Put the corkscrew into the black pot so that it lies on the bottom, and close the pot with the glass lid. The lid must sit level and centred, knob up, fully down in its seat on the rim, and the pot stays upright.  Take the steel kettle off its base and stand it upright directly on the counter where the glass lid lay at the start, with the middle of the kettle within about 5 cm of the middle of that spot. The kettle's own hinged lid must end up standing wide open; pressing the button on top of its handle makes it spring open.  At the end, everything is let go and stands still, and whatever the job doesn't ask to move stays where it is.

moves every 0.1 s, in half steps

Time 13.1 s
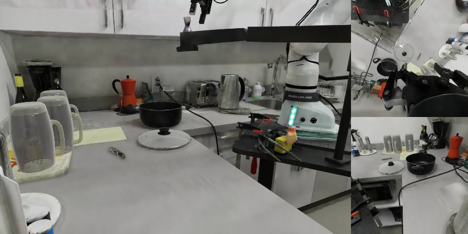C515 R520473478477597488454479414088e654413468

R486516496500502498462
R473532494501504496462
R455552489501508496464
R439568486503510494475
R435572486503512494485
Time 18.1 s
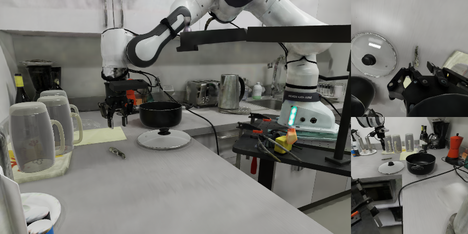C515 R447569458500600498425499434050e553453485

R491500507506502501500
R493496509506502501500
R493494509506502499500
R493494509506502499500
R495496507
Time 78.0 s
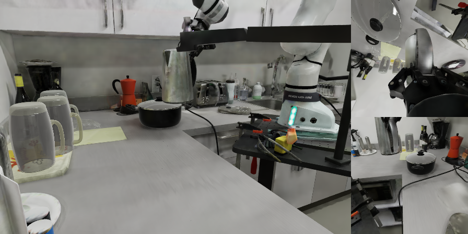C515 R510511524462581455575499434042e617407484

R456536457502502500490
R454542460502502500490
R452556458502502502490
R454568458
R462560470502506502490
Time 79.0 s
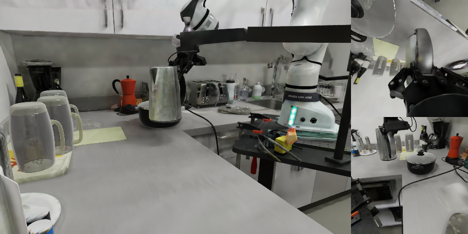C515 R498530510460579453575498434042e606410493

R492534497506502503490
R492530499505502505490
R494528499508502503490
R496526497508502503490
R498518500508500503490
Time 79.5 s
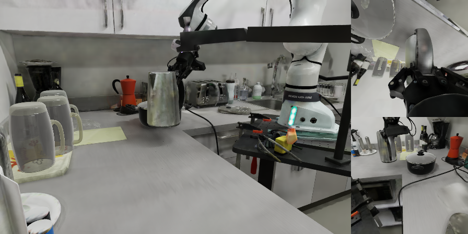C515 R496535509459578453574499433042e603411495

R498518498506500503490
R500518498506500501490
R498520500506502501490
R498518500506500501490
R498512500506500503490
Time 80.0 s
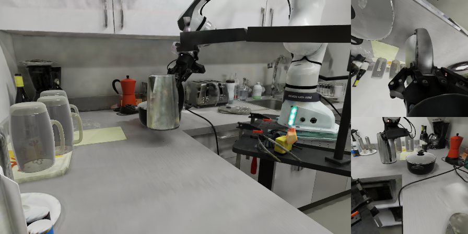C515 R496538509458578453574499433042e602412497

R500506502506500503490
R500502502508500503490
R499500504508500501490
R500500502508500501490
hold
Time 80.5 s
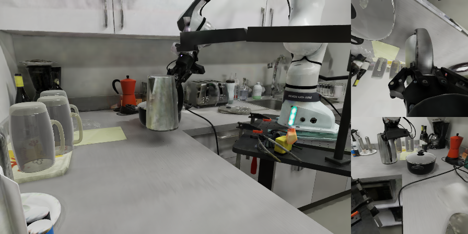C515 R495538509458578454574501433042e601412497

hold
R506500501
R508500501
R508500501
R506498499
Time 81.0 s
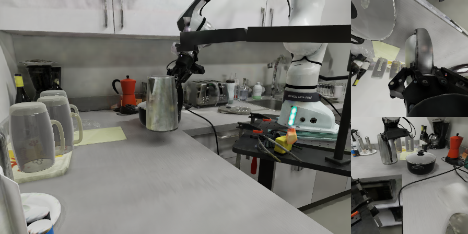C515 R495539509458579455574502433042e601412497

R504496501
R504496501
R502496500
R502496500
hold
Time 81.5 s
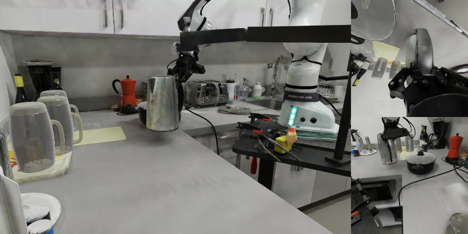C515 R496539509458579456574502433042e602412496

hold
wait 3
R500518500
R500536500
R498554500
R496566501
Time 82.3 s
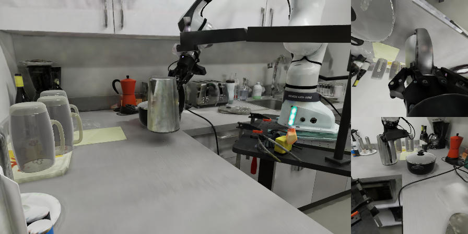C515 R497541509457579456574502433042e601412497

R492558501
R490554500
R488546500
R484540499
R482536499
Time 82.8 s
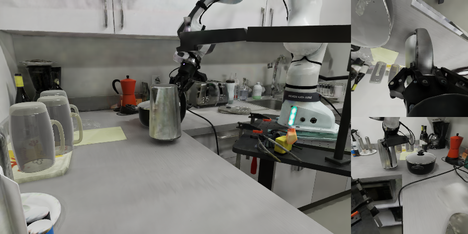C515 R498549509458579456574502433042e597414500

R480528499
R480526499
R480526499
R480524501
R480526499
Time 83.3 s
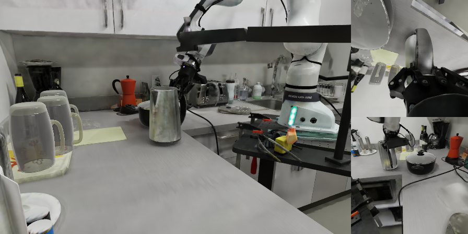C515 R498551509458579456574502433042e596416502

R480530499
R482526499
R482522499
R482518499
R482514499
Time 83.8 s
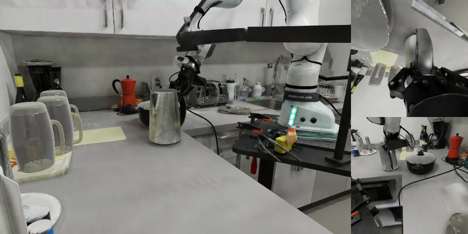C515 R498554509458579456574502433042e594417503

R482512497
R484512498
R490510498
R496510499
R502510498
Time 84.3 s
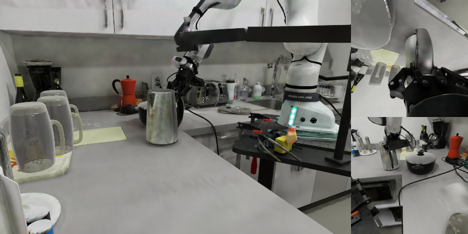C515 R495554509457578455574502433042e593418505

R506510499
R506508499
R506508499
R506508499500500498520
R508508499500500498520
R506508499500500498520
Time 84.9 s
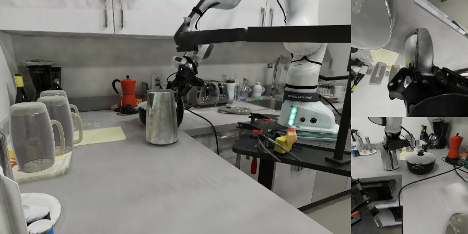C515 R495554509457578455574503433054e592418505

R508510499500500498514
R508510501
R510510502
R508508501
R508504501
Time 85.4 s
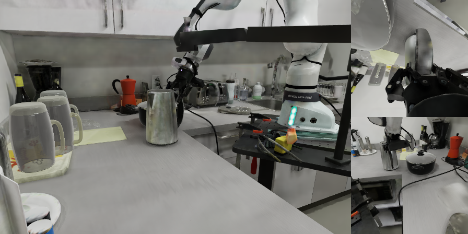C515 R495555509457578455574502433063e592418505

R506502501
R506500501
R506498501
R504498501
R514478512505500495500
R523458524510498489500
R533424534517498480500
R539396535522498473500
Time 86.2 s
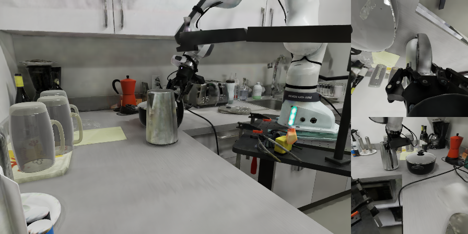C515 R497552514462583459576503435063e595416503

R536390518520500475500
R532400503516502478500
R527434494509502483500
R526466492504504486500
R521488495500504490500
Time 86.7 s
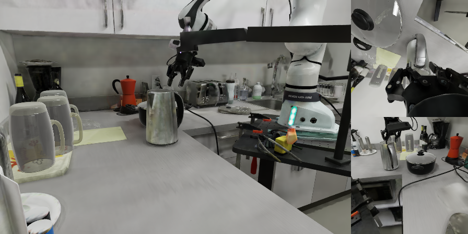C515 R499538515469589467576503436063e603411494

R519498497499504492500
R517500497497502491500
R513496496499502494500
R509494495
R505494497
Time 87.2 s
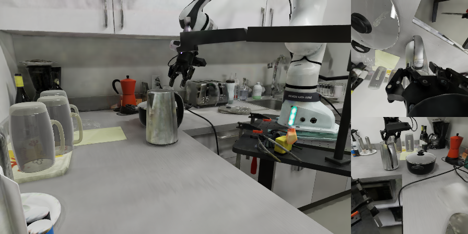C515 R501538515471590466576500435063e604411494

R503494496
R502496498
hold
hold
hold
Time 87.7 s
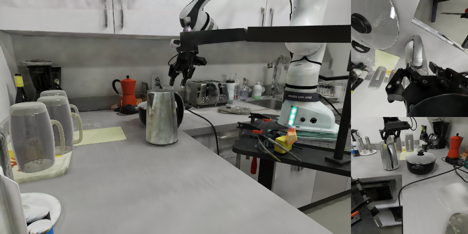C515 R501538515471590467576500435063e604411493

hold
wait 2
R498500500500500500460
R498500500500500500460
R498500500500500500460
R498500500500500500460
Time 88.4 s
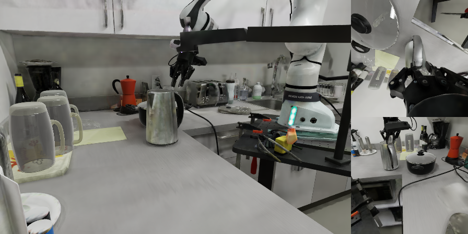C515 R502538515471590467576500435035e605411493

R498500500500500500461
R498500500500500500471
R498500500500500500480
R498500500500500500490
hold
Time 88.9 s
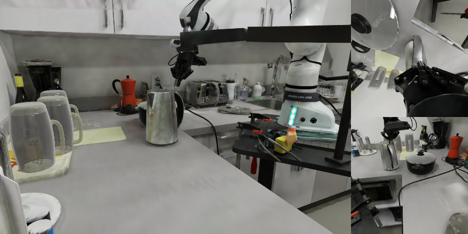C515 R502538515471590467576500435000e604411493

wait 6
R496506499
R494512497
R495514495
R495518495
R494522497
R492526499
R492528501
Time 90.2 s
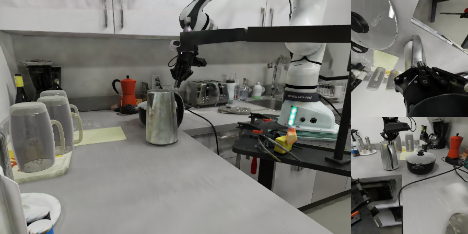C515 R502539514472590466576499435000e604411494

R492528501
R490528500
R490528500
R490526500
R490526500
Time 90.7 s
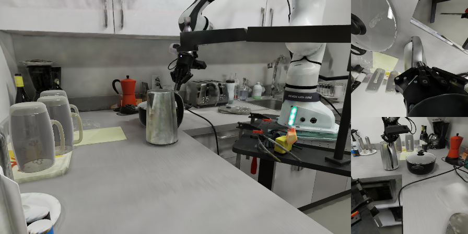C515 R502543514473590467576498435000e602412495

R488526498
R491516503
R495508505
R497504508
R500500510
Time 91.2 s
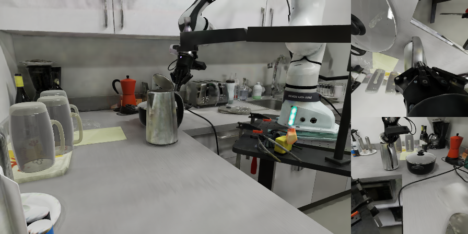C515 R501543514473590467576498435000e601412495

R502496512
R503492517
R507488517
R509484518
R511484518
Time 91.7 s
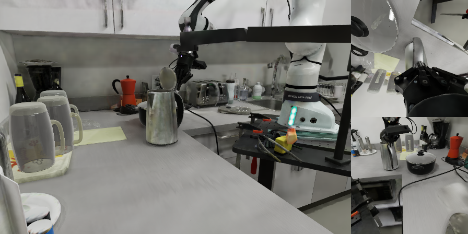C515 R502542515472590467575499434000e602412495

R516482517
R516482517
R518480515
R520482515
R520482515
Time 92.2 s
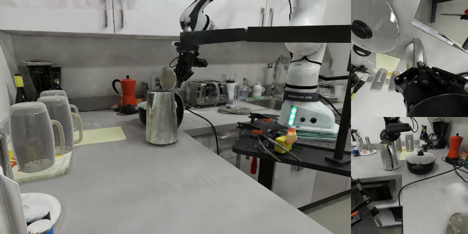C515 R503540517472590467574499433000e604411494

R522482516
R522484516
R522486516500494502540
R524486516500494502540
R524486516500494502540
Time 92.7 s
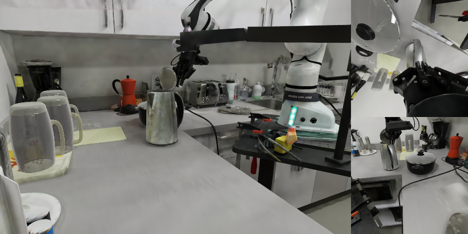C515 R504537520472590467574498433017e606410493

R524486516502494502538
R524484516502494502529
R524484516502494502519
R524484516500494502510
R524486516
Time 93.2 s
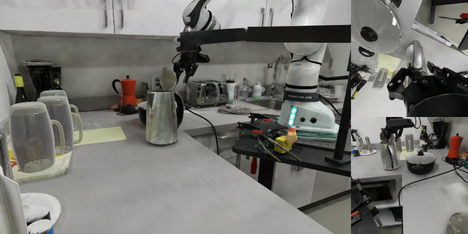C515 R506535522472590467574498433051e607410493

R524486516
R524486516
R522486516501494504500
R520488511501494504500
R520488511502494502520
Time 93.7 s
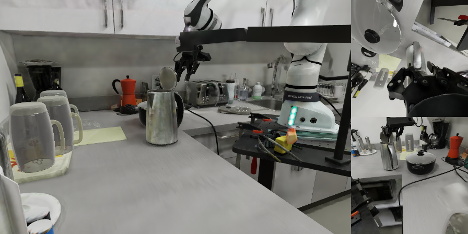C515 R508532524472590467574498433052e609409492

R522488512502496502520
R524488512502496502518
R524486514500496502508
R526486514
R522490512
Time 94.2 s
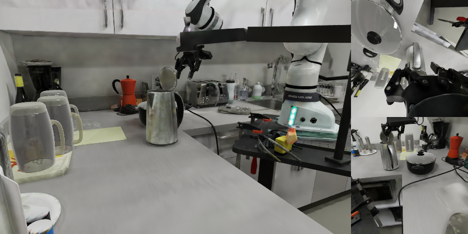C515 R510530526472590467574498433071e610409491

R519494509502494502500
R515496504502494502500
R514498502502494502500
R514498502502494502500
R514500502
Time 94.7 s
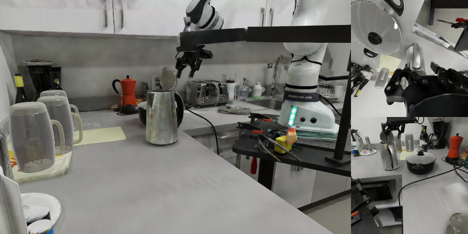C515 R510530527472590467575499434071e611409491

R512500502
R510500502
R504498501
hold
hold
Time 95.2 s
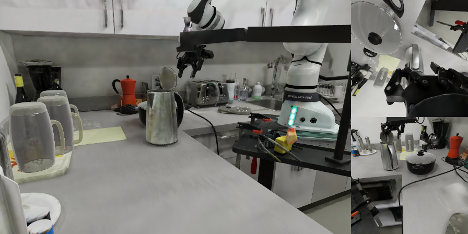C515 R512530527472590467576500435071e612408490

hold
hold
hold
hold
hold
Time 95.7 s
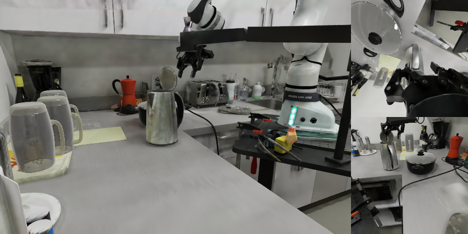C515 R512530527472590467576500435071e612408490

hold
hold
hold
hold
hold
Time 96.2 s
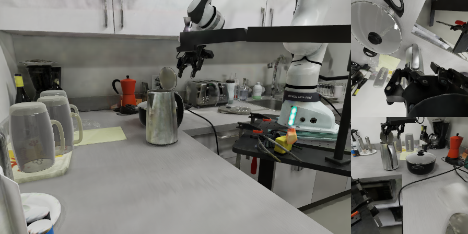C515 R512530527472590467576500435071e612408490

hold
hold
hold
hold
hold
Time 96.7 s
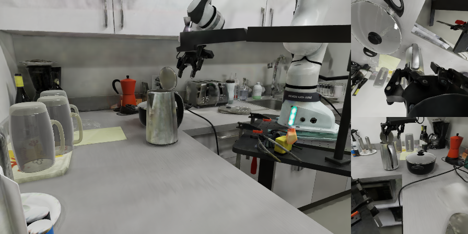C515 R512529527472590467576500435071e612408490

done
